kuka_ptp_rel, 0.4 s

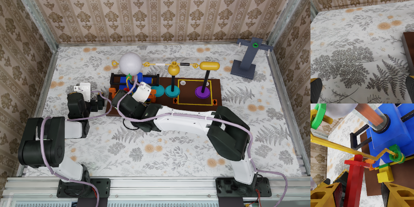R joints 65 114 85 -10 34 77, 315 140 162, 78 34 -53, -15 -72 -68, 43. L joints 2 90 22 43 -3 5, 385 327 76, 90 9 -43, 5 -99 -10, 93. Camera -171 2 959, 50 3 -87, 0 -100 -3

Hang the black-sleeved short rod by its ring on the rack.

R: PTP_REL {A1 2.52, A2 -6.51, A3 -3.48, A4 -4.67, A5 2.11, A6 2.03}
R: GRIP(44.2)
